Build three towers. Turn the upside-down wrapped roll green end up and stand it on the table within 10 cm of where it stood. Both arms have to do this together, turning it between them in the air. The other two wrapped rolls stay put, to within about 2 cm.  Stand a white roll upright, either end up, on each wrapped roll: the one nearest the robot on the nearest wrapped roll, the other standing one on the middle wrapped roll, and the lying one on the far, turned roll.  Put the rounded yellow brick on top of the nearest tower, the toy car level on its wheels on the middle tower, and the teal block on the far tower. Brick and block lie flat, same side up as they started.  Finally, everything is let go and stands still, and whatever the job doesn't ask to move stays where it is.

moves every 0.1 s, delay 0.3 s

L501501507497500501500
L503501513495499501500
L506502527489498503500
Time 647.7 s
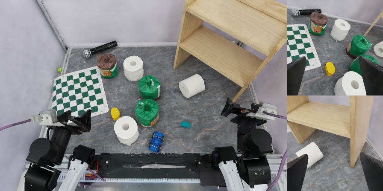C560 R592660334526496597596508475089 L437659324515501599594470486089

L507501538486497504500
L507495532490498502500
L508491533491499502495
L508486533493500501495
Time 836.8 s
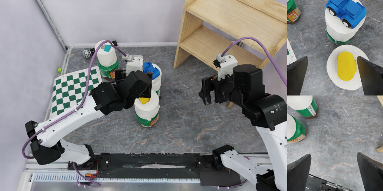C560 R560654343472560575593498536079 L488659355515553583598499483085

L465507501497508501500
L465508500498508501500
L467506500500509500500
L469504499501509500500
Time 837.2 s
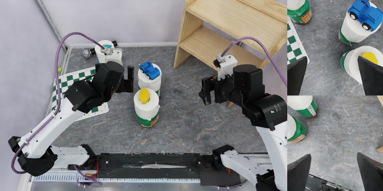C560 R560654343472560575593498536079 L474655357517553583598496482085

L474501499503508500491
L481498499504508500491
L487499500503508501493
L491499501503507500500
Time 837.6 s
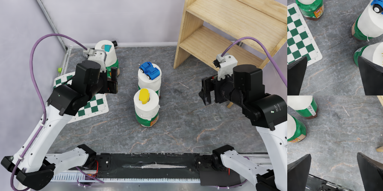C560 R560654343472560575593498536079 L459657357516556581598497482084

L494499502503506500500
L497500502502506500500
L499499502503505500500
L499498502502505500500
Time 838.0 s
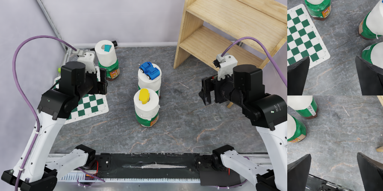C560 R560654343472560575593498536079 L451657356517555582598499480077

L498498501502504500500
L497497501502503499500
L497497500502503499500
L500497499502503499500
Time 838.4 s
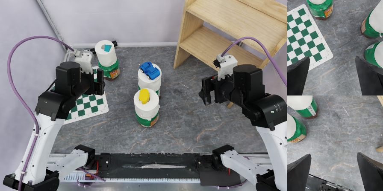C560 R560654343472560575593498536079 L449657356518555582598501478077

L502498499502503499500
L505498500502503499500
L505499501501503499500
L505499501501503499500
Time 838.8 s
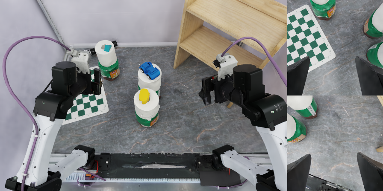C560 R560654343472560575593498536079 L446656356518554582598501478077

L505500501501503499500
L504499501
L503499501
L502500502
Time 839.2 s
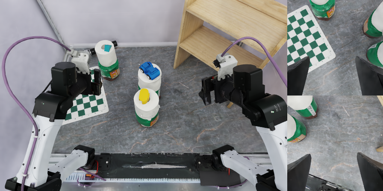C560 R560654343472560575593498536079 L447656356519554582597501477077

L501500502
L500499502
L500498502
L500498501
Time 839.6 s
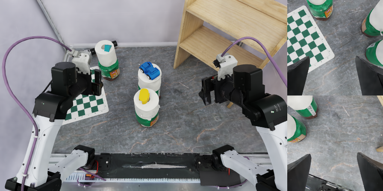C560 R560654343472560575593498536079 L447657356520554582597501475077

L500498501
hold
hold
hold
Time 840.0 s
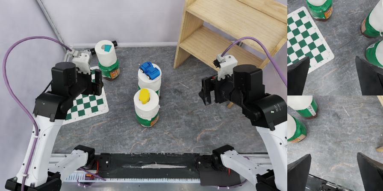C560 R560654343472560575593498536079 L448656356521553582597501475077

hold
hold
hold
hold
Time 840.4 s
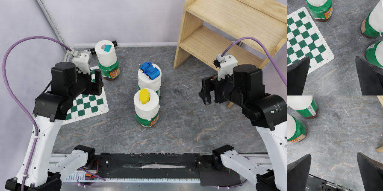C560 R560654343472560575593498536079 L448656356521553582597501475077

hold
hold
hold
hold
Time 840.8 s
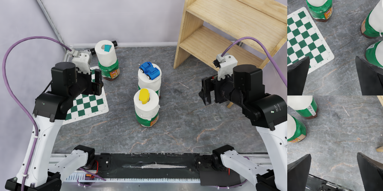C560 R560654343472560575593498536079 L448656356521553582597501475077

hold
hold
hold
hold
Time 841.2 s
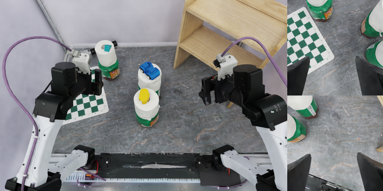C560 R560654343472560575593498536079 L448656356521553582597501475077

done
